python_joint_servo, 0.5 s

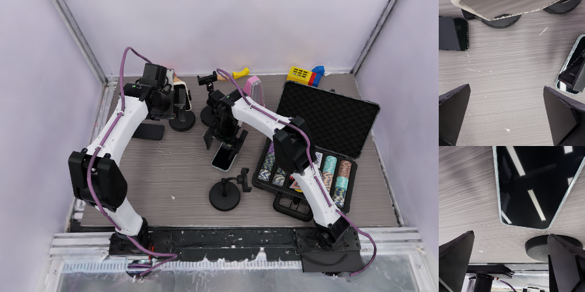R joints 40 137 121 -70 -8 66, 322 38 59, -5 15 -99, -44 -89 -12, 86. L joints -15 96 89 -51 -1 -10, 384 203 197, 51 -12 -85, -10 -99 8, 86. Camera -175 18 965, 50 2 -87, -1 -100 -3
right.servo_j([0.692, 2.397, 2.109, -1.222, -0.138, 1.149])
right.gripper.move(0.086)
left.servo_j([-0.257, 1.672, 1.550, -0.890, -0.013, -0.167])
left.gripper.move(0.086)

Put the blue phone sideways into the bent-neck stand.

right.servo_j([0.685, 2.415, 2.074, -1.258, -0.144, 1.161])
